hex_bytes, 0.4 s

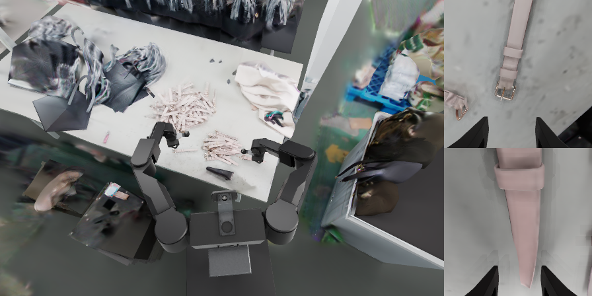R 211 1332 615, 22 97 -8, 26 2 96, 32. L -320 1251 687, 1 100 0, 26 0 -97, 36. Camera 1354, -2 88 47, 100 2 0

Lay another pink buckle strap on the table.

7618545D97DCA3783BACE8C58227EE82F810864A35
